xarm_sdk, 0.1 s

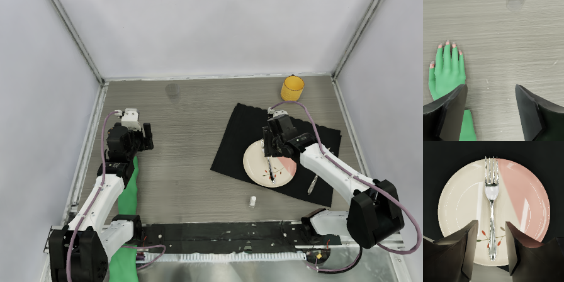R 289 -195 102, 59 6 -80, 10 -99 0, 31. L 336 288 157, 92 -5 -39, -5 -100 0, 60. Camera -160 14 945, 50 2 -86, -1 -100 -3
right.set_servo_cartesian([289.5, -195.0, 101.7, -179.8, -36.5, 5.9])
right.set_gripper_position(304)
left.set_servo_cartesian([336.4, 288.4, 157.4, 180.0, -67.1, -2.8])
left.set_gripper_position(582)

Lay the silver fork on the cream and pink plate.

right.set_servo_cartesian([290.1, -193.9, 114.3, -179.3, -37.4, 5.6])
right.set_gripper_position(316)
left.set_servo_cartesian([336.4, 288.3, 157.3, 180.0, -67.1, -2.8])
left.set_gripper_position(586)
